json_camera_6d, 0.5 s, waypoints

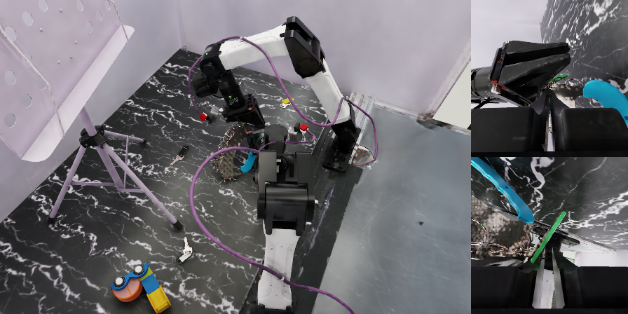R 74 -104 1027, 42 73 54, 9 -62 78, 13. L 40 -90 998, -14 -62 77, 18 75 63, 2. Camera 844, 0 -62 -79
{"right": {"position": [0.074, -0.104, 1.027], "rotation": [-0.903, 0.278, 0.327, 0.090, -0.621, 0.779], "gripper": 0.013}, "left": {"position": [0.040, -0.090, 0.998], "rotation": [0.974, -0.227, -0.006, 0.179, 0.753, 0.633], "gripper": 0.002}}

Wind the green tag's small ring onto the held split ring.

{"right": {"position": [0.051, -0.112, 1.021], "rotation": [-0.989, 0.059, 0.136, 0.074, -0.598, 0.798], "gripper": 0.012}, "left": {"position": [0.063, -0.076, 1.016], "rotation": [0.982, -0.166, -0.089, 0.187, 0.803, 0.565], "gripper": 0.000}}
